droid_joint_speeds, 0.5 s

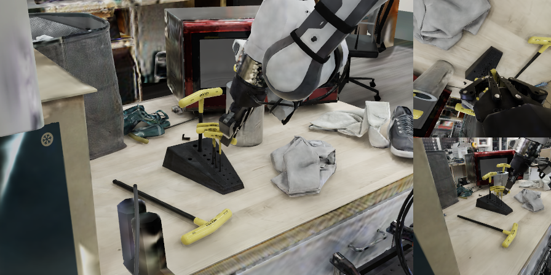R joints -6 -12 28 -156 5 168 -6, 468 160 114, 39 6 -92, -36 93 -9, 12. Camera -276 772 533, 74 -55 -40, -60 -80 0

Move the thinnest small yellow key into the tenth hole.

[0.37, -0.19, -0.43, 0.07, 0.35, -0.35, -0.84, 1.00]
